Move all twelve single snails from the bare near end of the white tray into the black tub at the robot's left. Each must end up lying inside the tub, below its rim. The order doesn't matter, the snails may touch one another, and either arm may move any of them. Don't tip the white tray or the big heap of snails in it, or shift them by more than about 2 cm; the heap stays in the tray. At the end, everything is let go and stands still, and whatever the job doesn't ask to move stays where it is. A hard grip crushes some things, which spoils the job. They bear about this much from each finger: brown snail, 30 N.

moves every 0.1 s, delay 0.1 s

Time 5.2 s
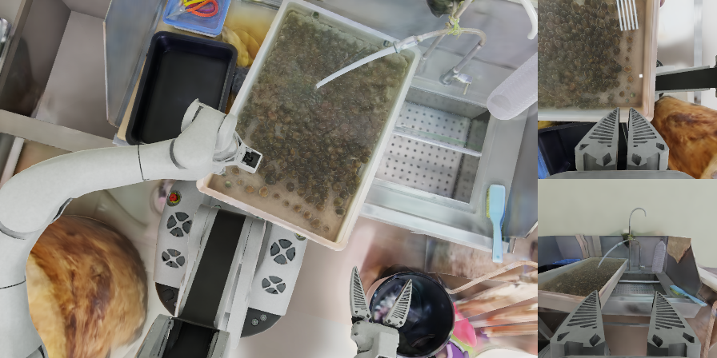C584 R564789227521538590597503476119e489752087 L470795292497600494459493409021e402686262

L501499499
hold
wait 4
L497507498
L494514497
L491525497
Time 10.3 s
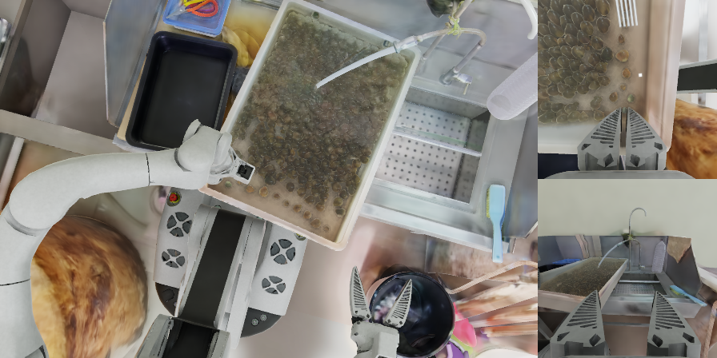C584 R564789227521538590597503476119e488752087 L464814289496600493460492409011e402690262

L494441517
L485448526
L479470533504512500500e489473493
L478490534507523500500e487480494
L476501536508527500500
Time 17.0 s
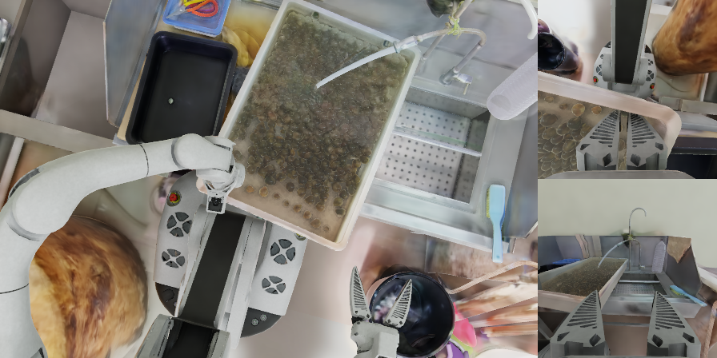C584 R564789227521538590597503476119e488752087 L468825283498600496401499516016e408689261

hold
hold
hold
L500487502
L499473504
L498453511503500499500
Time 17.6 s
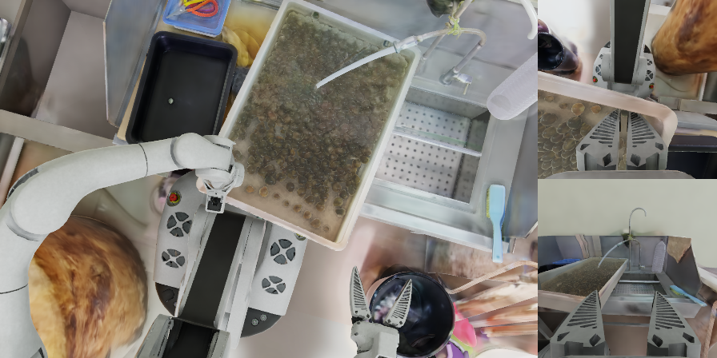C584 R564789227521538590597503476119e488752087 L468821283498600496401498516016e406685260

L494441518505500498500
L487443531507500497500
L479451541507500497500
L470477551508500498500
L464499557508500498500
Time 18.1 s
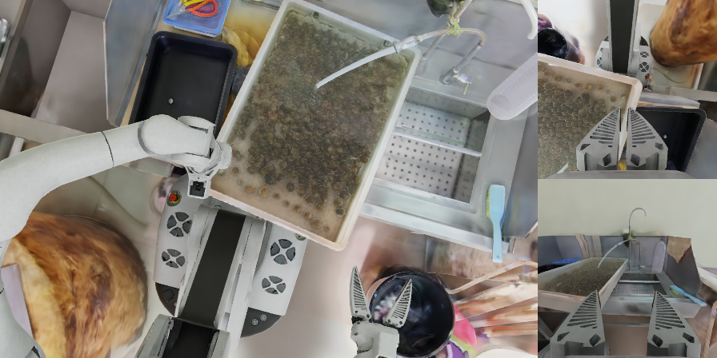C584 R564789227521538590597503476119e488752087 L458799303502600509402500517015e396676259

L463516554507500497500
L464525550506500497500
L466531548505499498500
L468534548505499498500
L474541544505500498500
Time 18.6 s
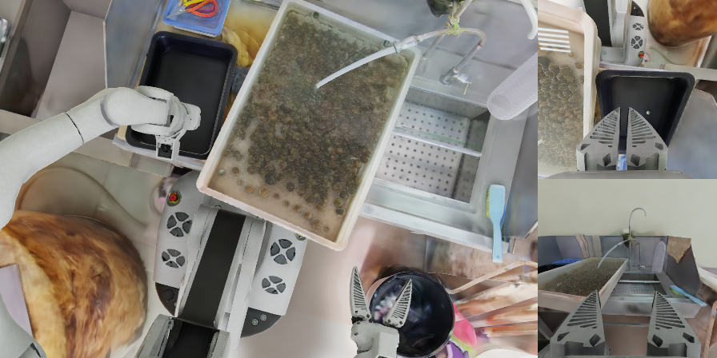C584 R564789227521538590597503476119e488752087 L443810328506598521402502518015e390683262

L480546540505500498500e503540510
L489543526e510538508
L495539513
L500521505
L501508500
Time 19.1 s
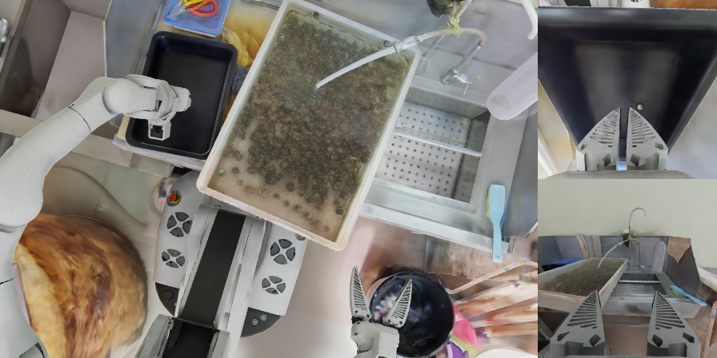C584 R564789227521538590597503476119e488752087 L437828341507597525402503518015e393696265

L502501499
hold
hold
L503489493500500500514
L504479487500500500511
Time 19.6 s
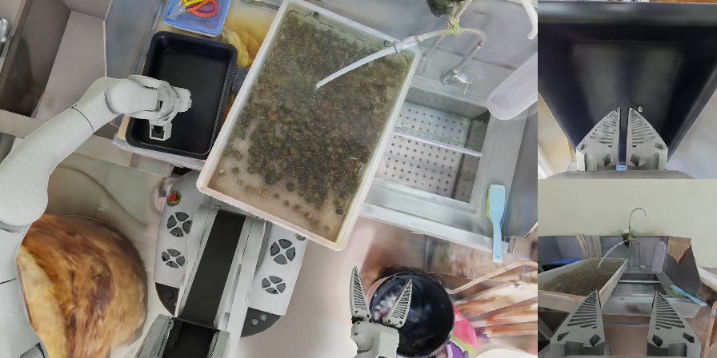C584 R564789227521538590597503476119e488752087 L437827338507597524402502519023e393695265

L506472486498491499506
L507471485497482499500
L508472482496477499500
L509472480496474499500
L511471477495473499500
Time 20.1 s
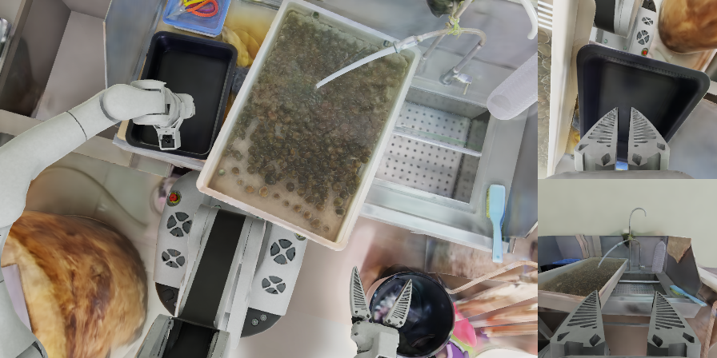C584 R564789227521538590597503476119e488752087 L441814327500598518401503483025e389687263

L513470473495473499500
L515473472495474499500
L517476471495474499500
L521480470495474500500
L523483469495473500500
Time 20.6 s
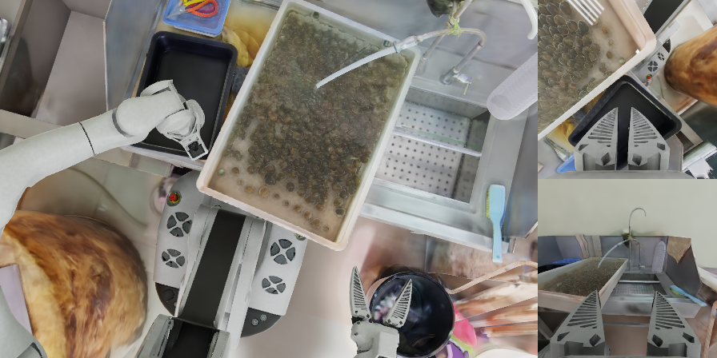C584 R564789227521538590597503476119e488752087 L450803312496600506420501440025e392681261

L525488468495473500500e527486494
L526491468494474500500e530487493
L525493475496475500500
L523497477496474500500
L517515476496481501500
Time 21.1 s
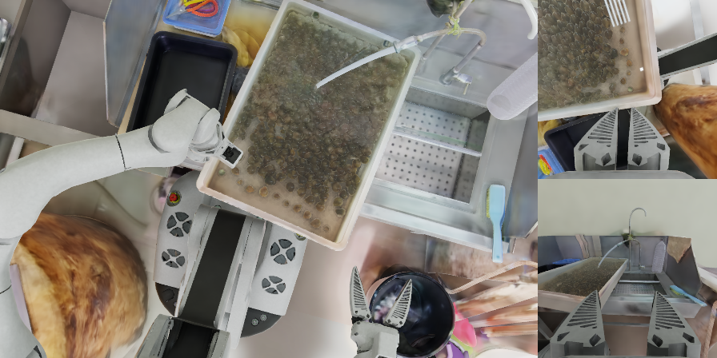C584 R564789227521538590597503476119e488752087 L463800297496600496454494412025e402680260

L515530477497489501500
L508534483498495500500
L501533490
L498519494e505507501
L498507496e504500499
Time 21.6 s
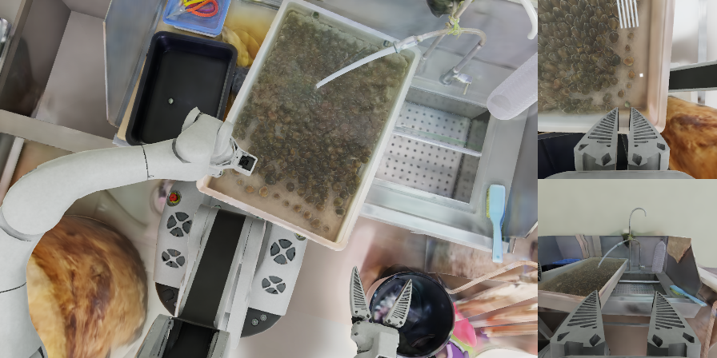C584 R564789227521538590597503476119e488752087 L465813292496600493460492409025e406685261

hold
hold
hold
hold
hold
hold
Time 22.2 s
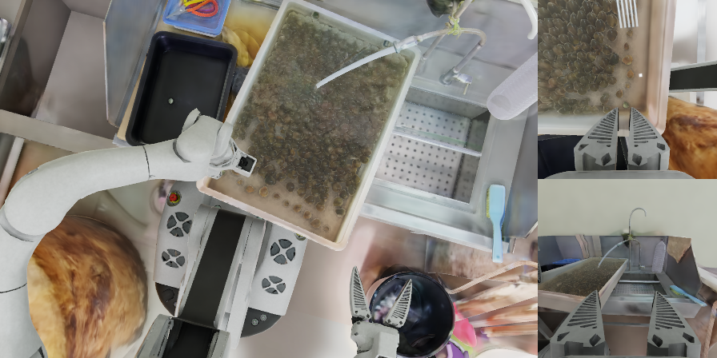C584 R564789227521538590597503476119e488752087 L466813292497600493460492409025e406686261

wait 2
L498507498501500500500
L497514497503500499500
L495522495
L495526495
L496525495
L496522497
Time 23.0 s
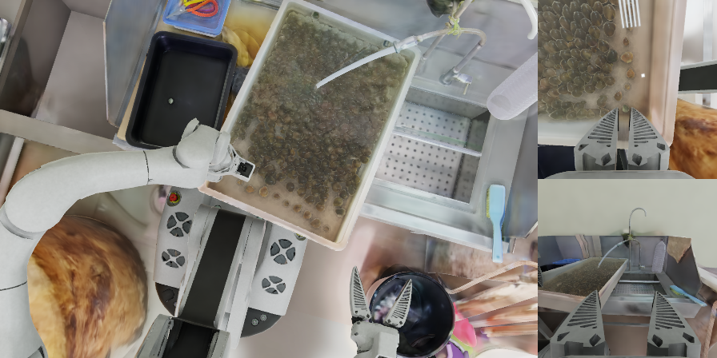C584 R564789227521538590597503476119e488752087 L465822291498600496460495408025e405689262

L497514499500500500495
L498506500501500500495
L498502501501500500495
L498502500500500501495
L498501500500500501495
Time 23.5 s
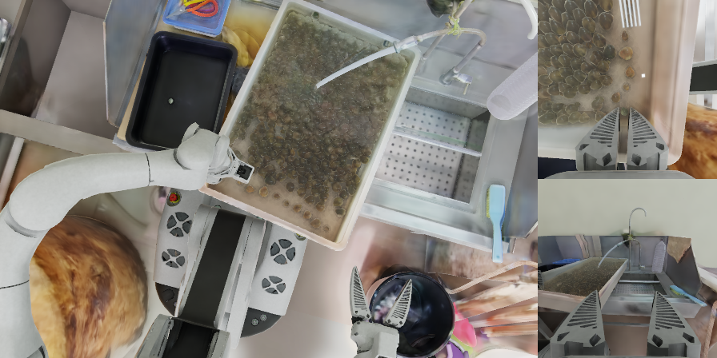C584 R564789227521538590597503476119e488752087 L465825291498600496460496408017e405692262

L498501500500500501495
L498501500500500500495
L499501500500500500495
L499501500500500500509
hold
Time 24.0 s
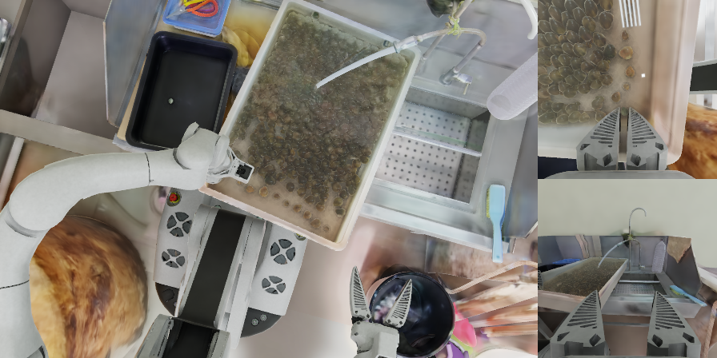C584 R564789227521538590597503476119e488752087 L465825291498600496460496408017e405691262

hold
hold
L500489500
L500476501
L501456503
L502443503
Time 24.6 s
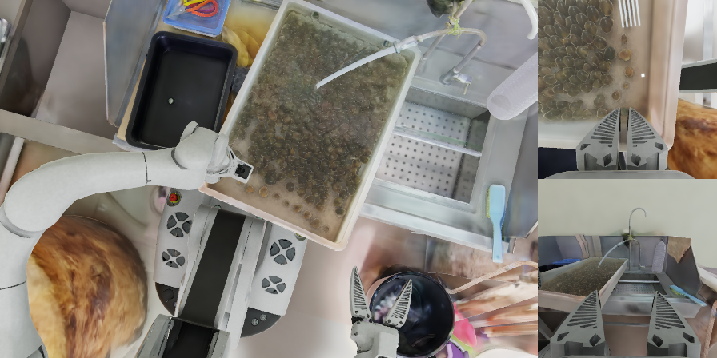C584 R564789227521538590597503476119e488752087 L464817290498600496460495409017e403687261

L496442514
L489447524501501500500
L484470531504512500500
L483489532507522500500
L480503531507526501500
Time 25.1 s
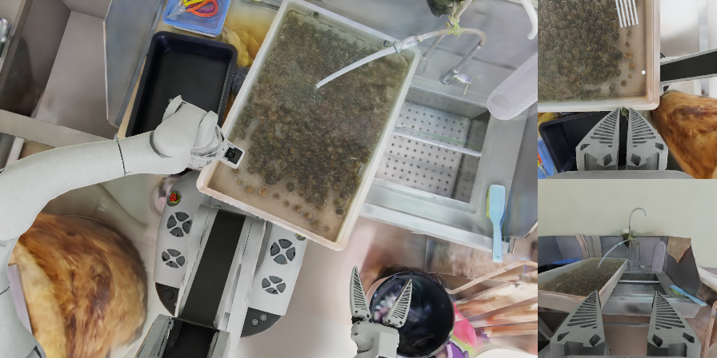C584 R564789227521538590597503476119e488752087 L458799301497600501446499416017e398676259

L478509534506527501500
L476514535506526500500
L475517537506526500500
L477519534506526501500
L479520530506526501500
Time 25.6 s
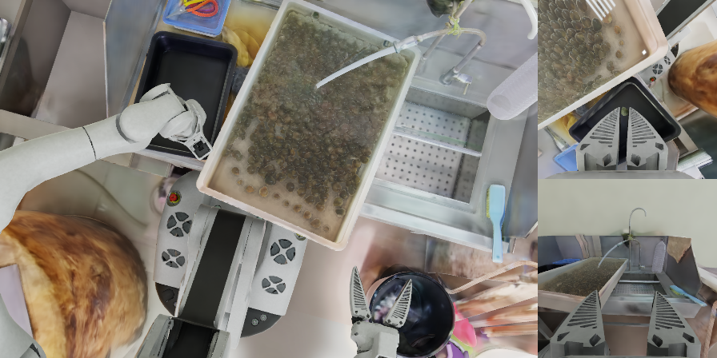C584 R564789227521538590597503476119e488752087 L446807322500599517411507455017e390680261

L479525533505524500500
L477531537504522500500
L482535532504522501500
L489537524505522502500
L495535514502513501500
